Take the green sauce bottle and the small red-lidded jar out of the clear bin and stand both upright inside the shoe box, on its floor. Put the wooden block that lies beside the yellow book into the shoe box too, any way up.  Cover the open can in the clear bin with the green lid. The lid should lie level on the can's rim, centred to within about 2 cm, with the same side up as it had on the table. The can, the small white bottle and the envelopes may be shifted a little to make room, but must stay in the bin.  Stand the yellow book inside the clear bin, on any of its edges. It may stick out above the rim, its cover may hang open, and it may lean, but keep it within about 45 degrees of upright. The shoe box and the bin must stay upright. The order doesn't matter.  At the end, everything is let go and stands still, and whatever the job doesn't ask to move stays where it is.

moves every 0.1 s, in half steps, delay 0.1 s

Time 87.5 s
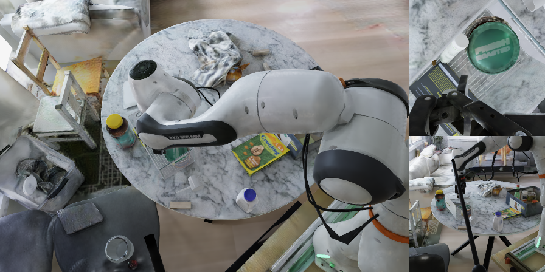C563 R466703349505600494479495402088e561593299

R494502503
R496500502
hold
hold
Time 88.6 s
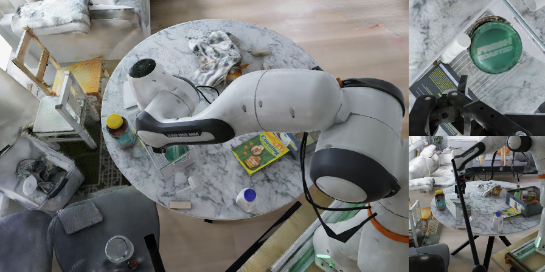C563 R467704350505600493478495403088e562593299

R672468488500550502500
R675474484500578502500
R655488480500602502500
R635500478500614502500
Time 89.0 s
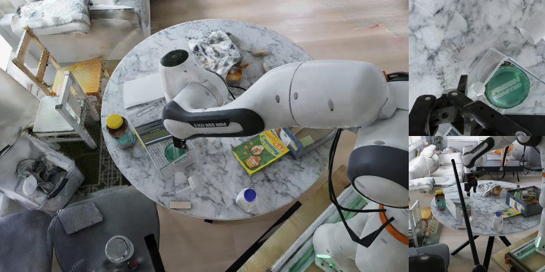C563 R488700351506599488455492411088e573585295

R615508478502620502500
R607512481502622502500
R602514482502622502500
R600512484500624502500
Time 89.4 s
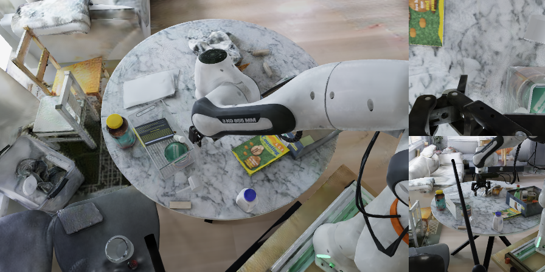C563 R504701350499599485414492450088e584579290

R600510486500624502500
R600510486500624502500
R602512486500622502495
R604514485500620502495
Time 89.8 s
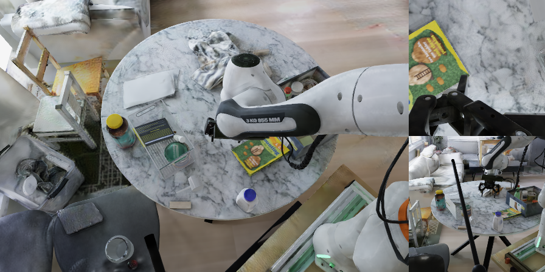C563 R517704350491599485401492508087e592576285

R608522483500618502500
R610528483500616502500
R618544482502606502500
R624560483502596504500
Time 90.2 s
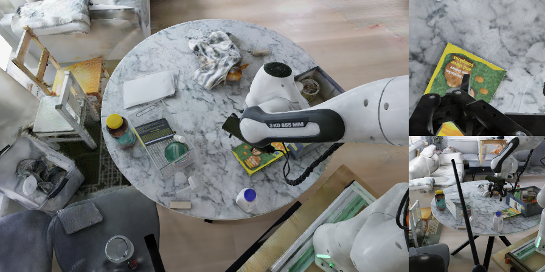C563 R532708349485598490421494561083e600575280

R620578484506566505500
R614590484508542505500
R596586486508524505500
R581580490508512503500
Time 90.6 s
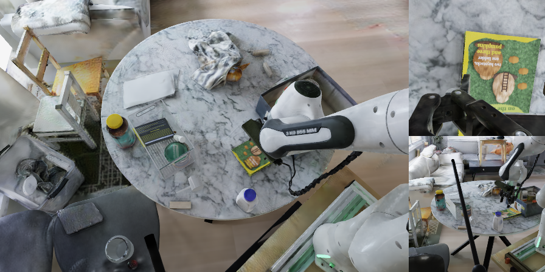C563 R548719348481598496445493583083e602575279

R553556495506504501500
R530534497506502499500
R514516499506500497500
R508508499506500499500
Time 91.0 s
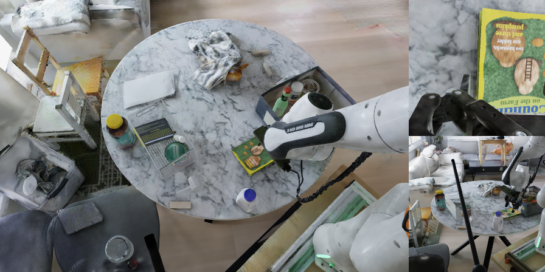C563 R556727347479598497448492585083e600575283

R508504499506500499500
R508504499506500499500
R508504497
R507504495
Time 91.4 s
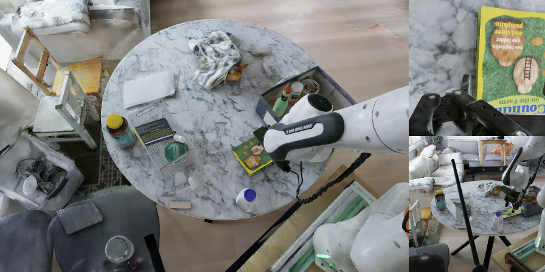C563 R556728348480598499448490585083e600575284

R504502496
hold
hold
hold
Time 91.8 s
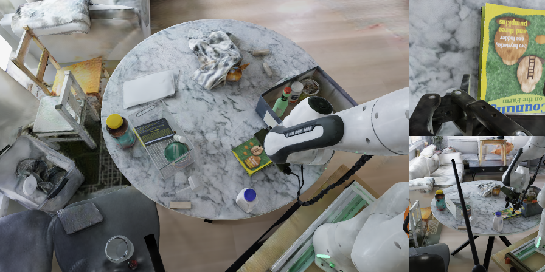C563 R557728347480598500448490585083e599575284

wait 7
R498512502
R498528504
R497544506500502500500
R501558508
R501566514
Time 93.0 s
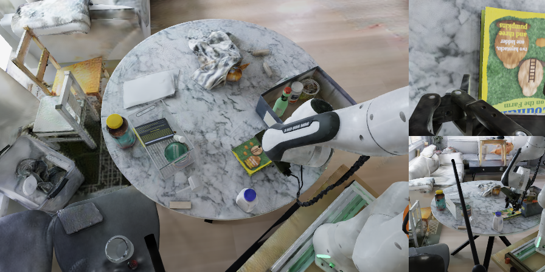C563 R556730346477597500449488585083e597576285

R500570518499500494500
R500554518499500494500
R498540516499500494500
R492526523503500494500
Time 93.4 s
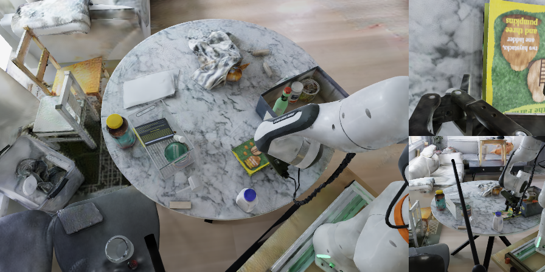C563 R556737347478597500450489586083e589578291

R483516530
R478510536506498499500
R476508540506498501500
R475504544512500503500
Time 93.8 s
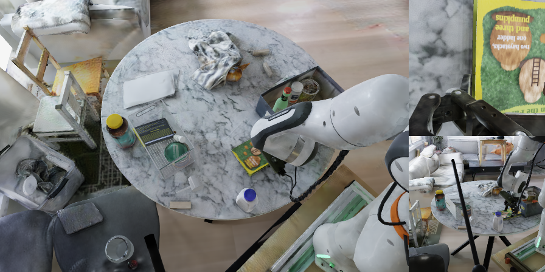C563 R554737350478597501450487585083e586579293

R475500548516500506500
R475488550521500508500
R474478554523498510500
R476466556523498510500
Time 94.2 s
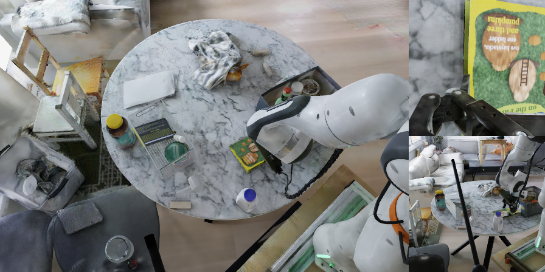C563 R551735355473596510451478584083e585580293

R476456556521498510500
R476448554521500510500
R477440552519500512500
R477436548519500512500
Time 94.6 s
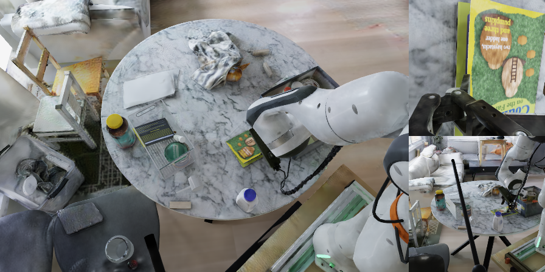C563 R547730362468593519452467581083e586579292

R479434546519500512500
R486452535515500508500
R494470523510500505500
R501486514506500501460
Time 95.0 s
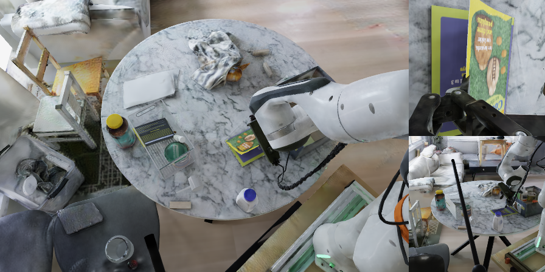C563 R544722367463589526454458578083e589578290

R503494510502500500460
R503496510502500500460
R503496510502500500460
R501496510502500500460
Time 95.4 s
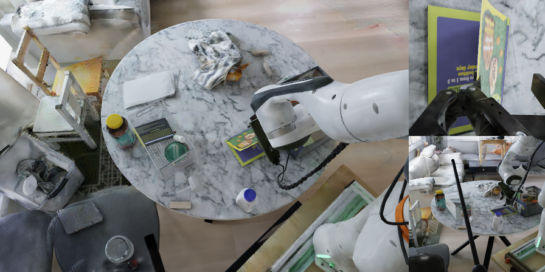C563 R544721367463589527454457577057e590578289

R501498506500500500460
R500498504500500500460
R500500500500500500467
R498500500500500500476
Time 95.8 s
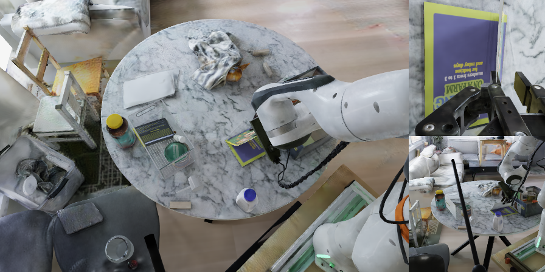C563 R544721368463588528454456577019e590578289

R500500500500500498485
R500500500500500498494
hold
hold
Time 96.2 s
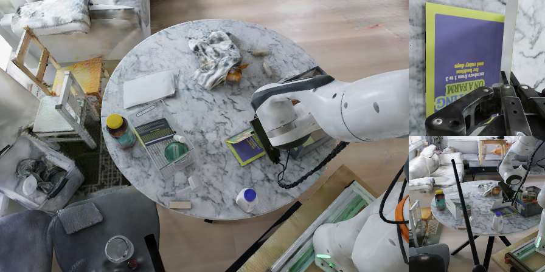C563 R544721368463588528454456577003e590578289

hold
hold
hold
hold
hold
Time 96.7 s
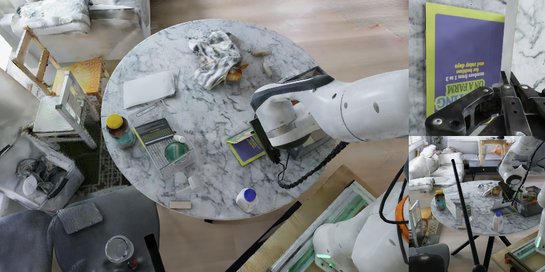C563 R544721368463589528453456577003e590578289

R490478501
R477456504
R467428505502502504497
R460406500503502506497
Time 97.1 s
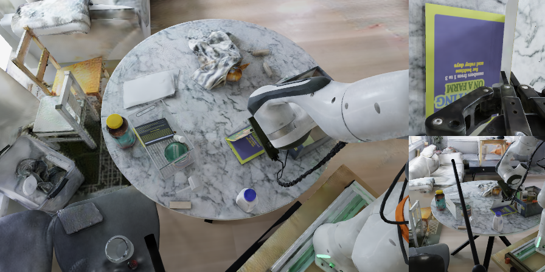C563 R543718371465589528453457577003e591577288

R462396494503502506497
R469392489501502506497
R482398484499502506497
R492406483499502506497
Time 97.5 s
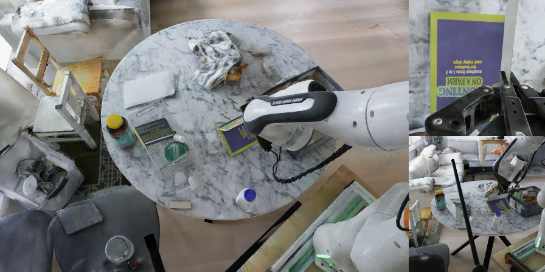C563 R535703374463588531453453575003e598575281

R504426480495500506497
R510444479494500503497
R514458477492500501497
R514466477492500499497
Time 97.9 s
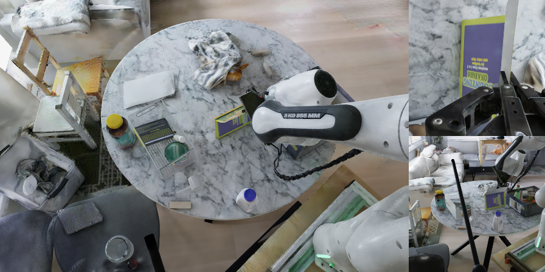C563 R533691374462586534455451575003e604574272

R512478479492498499497
R512490479492498499497
R512500479492498499497
R512504481492500499497
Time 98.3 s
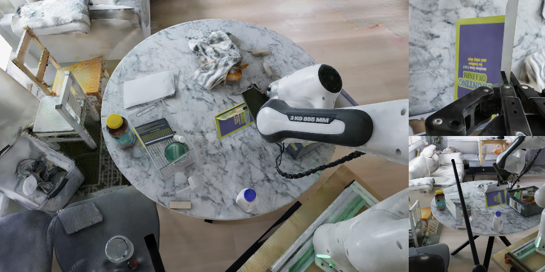C563 R533687374462586534455451575003e606574268

R510506481492500499497
R510504483492498499497
R507502487494498501497
R507500491
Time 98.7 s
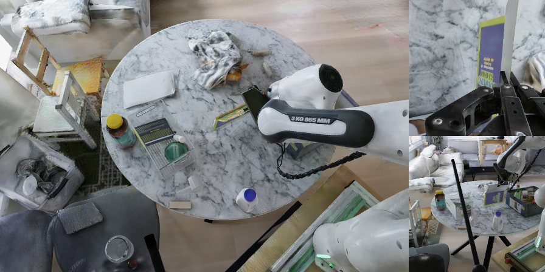C563 R534688373462587532455453576003e606574267

R505500494
hold
hold
hold
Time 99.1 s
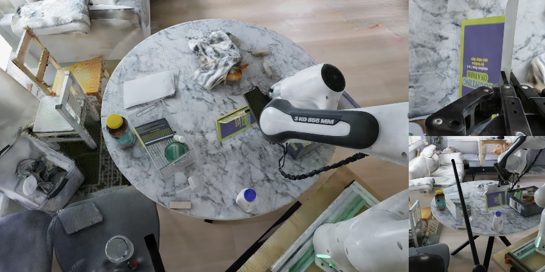C563 R534688371462587531455454576003e607574266

hold
R496500500
R494500499
R494500499
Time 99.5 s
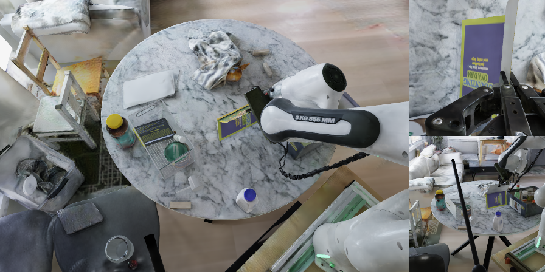C563 R535688372462587531455453576003e607574266

R494500499
R494500499
R496500502
hold
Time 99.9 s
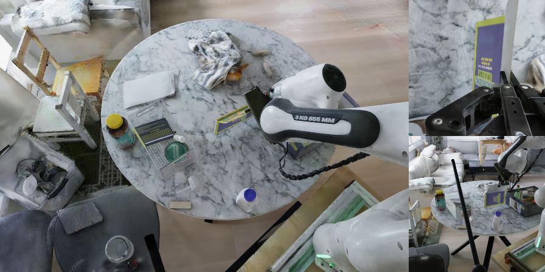C563 R534688371461587530455453576003e607574266

hold
hold
hold
hold
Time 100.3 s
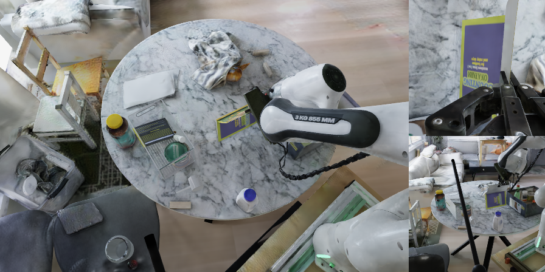C563 R534688371461587530455453576003e607574266

hold
hold
hold
hold
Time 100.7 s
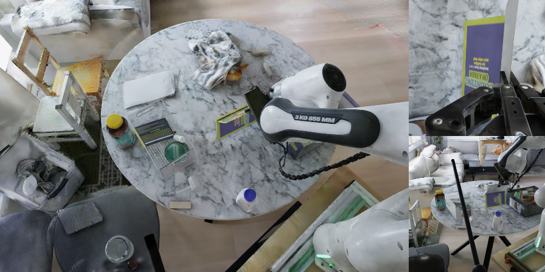C563 R534687371461587530455453576003e607574266

hold
hold
hold
hold
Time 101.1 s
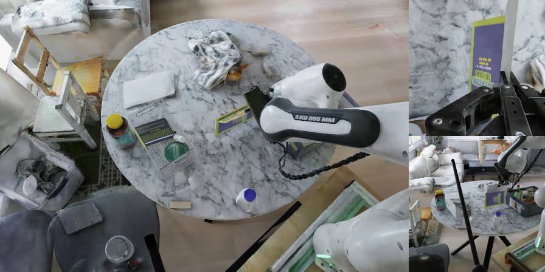C563 R534687371461587530455453576003e607574266

hold
hold
hold
R491472505
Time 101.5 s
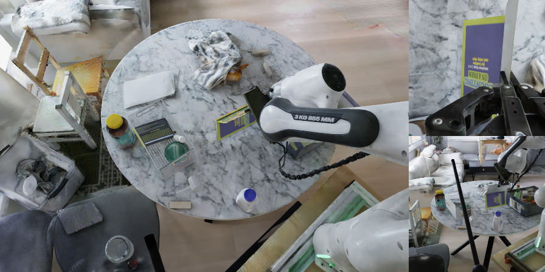C563 R534688371461587530455453576003e607574266

R483444506504500500497
R471402509
R467370507504502500497
R467346507504504502497
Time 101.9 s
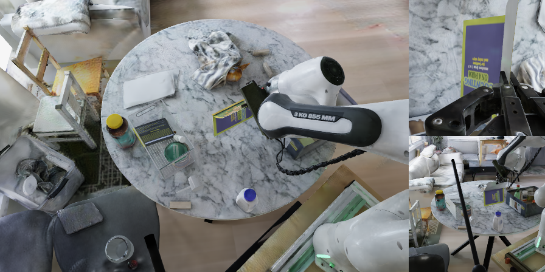C563 R530680374459586531454451574003e607574265

R469336505506504503497
R458352500504486500497
R446374496504470498497
R439416492502452496497
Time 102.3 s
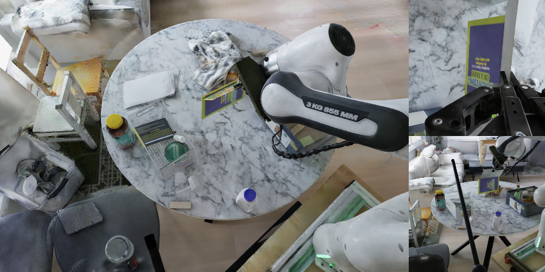C563 R521657375454583533453446570003e610575258

R435452491501440494497
R432482493499434494497
R430500497496434496497
R426506498496434498497
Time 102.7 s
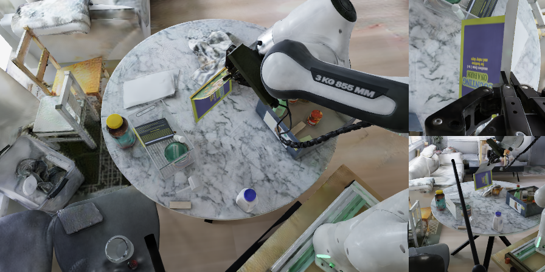C563 R512647373448583520434446552003e610575262

R424508496498432498497
R416506495498430498497
R410504493498428498497
R402506492498432498497
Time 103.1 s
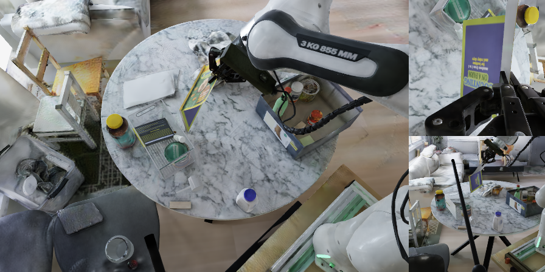C563 R500648371445583501420446526003e604574274

R396508493496436498497
R400512496496452498497
R404514498496466498497
R412514499496480498497
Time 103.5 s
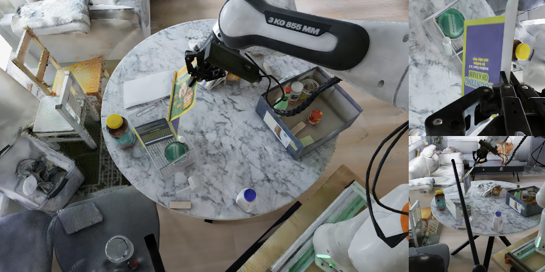C563 R486649369447583485416446501003e594576285

R420514496496488498497
R426512492496494498497
R431510491
R452506495
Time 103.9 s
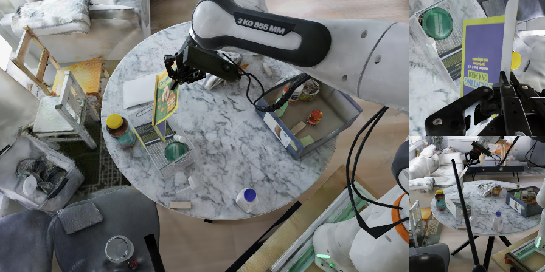C563 R473652368448583481416446494003e586579292

R472500499496504498497
R489498505496506498497
R498496504496508498497
R500496502496508496497
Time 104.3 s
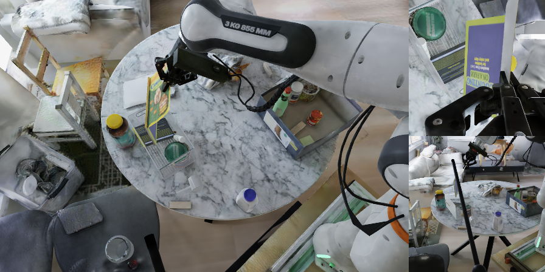C563 R468653368448583479416446492003e583581294

R502496502496508496497
R502498502498506496497
hold
R504502500
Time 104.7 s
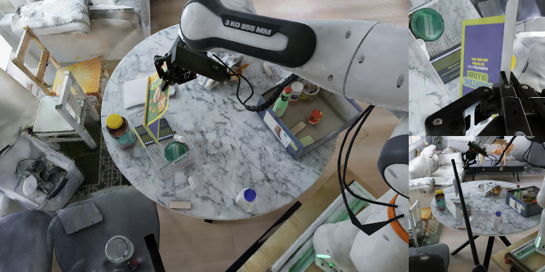C563 R468652368448583480416446496003e583581294

R506504501
R506502503
R506502503
R504500502
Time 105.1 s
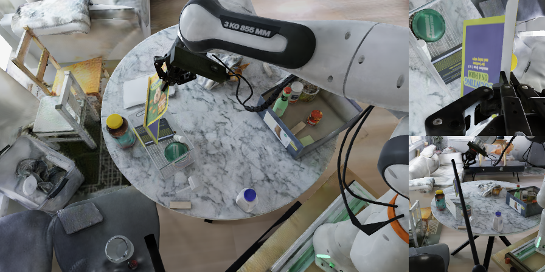C563 R468652368449584480415447496003e583581294

hold
hold
hold
hold
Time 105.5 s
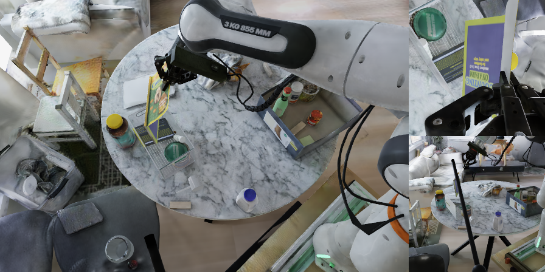C563 R468652368449584480415448496003e583581294

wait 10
R496518498498496500497
R492538495498494500497
R490562495500492502497
R488582495500492502497
R490594497502494504497
R488600501501496506497
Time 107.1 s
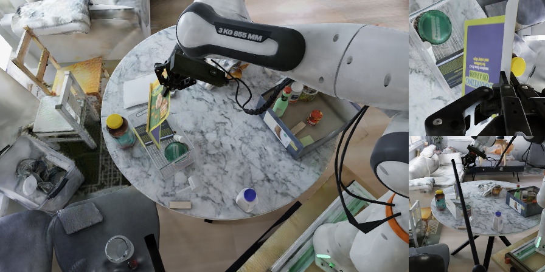C563 R468660367452585478414450494003e581582296

R492590501503498506497
R494580501503500506497
R496568500503500508497
R498562500503500508497
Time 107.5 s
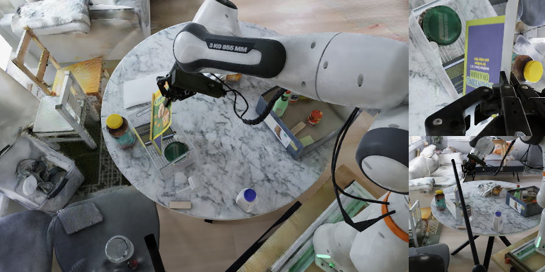C563 R468673368453585477414450493003e578584299

R500558500503500508497
R502558500503500506497
R492546499503500506497
R484534498503502506497
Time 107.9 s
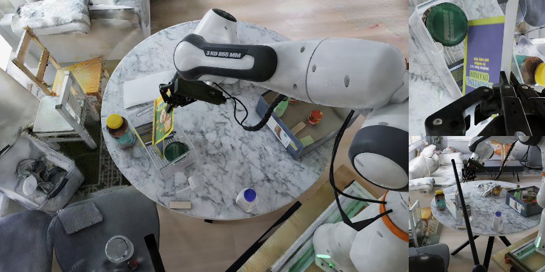C563 R468682367453585476414450493003e576586300

R482520500503502506497
R486510501505500507497
R490504501503500506497
R492504503503500506497
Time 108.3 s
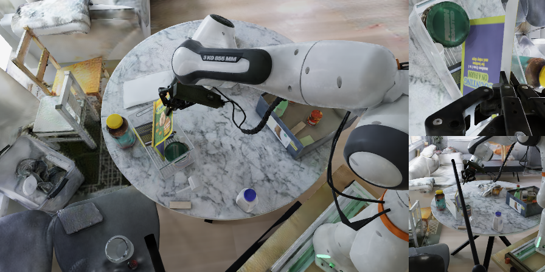C563 R467684367453585476414450493003e575586301

R492504503503502506497
R492504503503502506497
R494506501503500506497
R498506498
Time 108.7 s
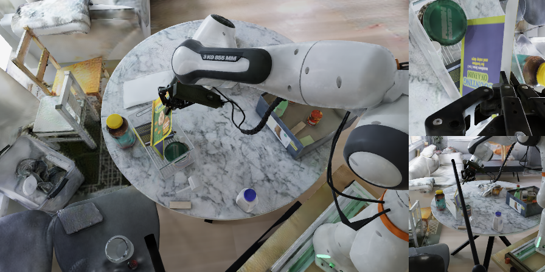C563 R466684368451584477415448493003e575586301

R500506496
R500504496
hold
hold
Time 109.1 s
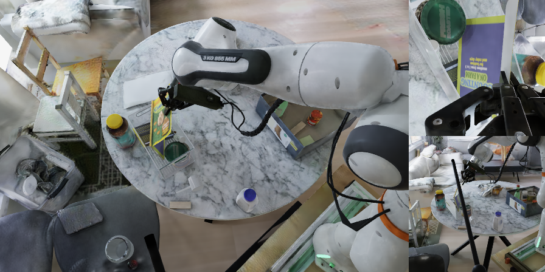C563 R466685368450583478415447493003e575587301

R504498498
R504498500
R504496500
R504496500
R502496500
R502496498
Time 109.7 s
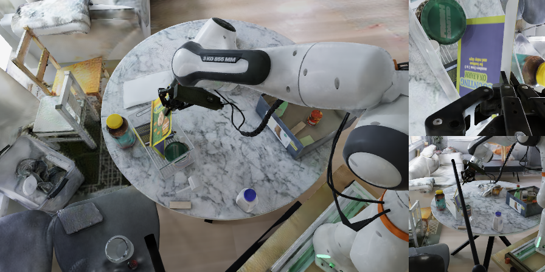C563 R466685368450584478415447493003e575587301

R502496498
R502496498
R502496498500500500532
R502496498500500500532
R502498496500500500530
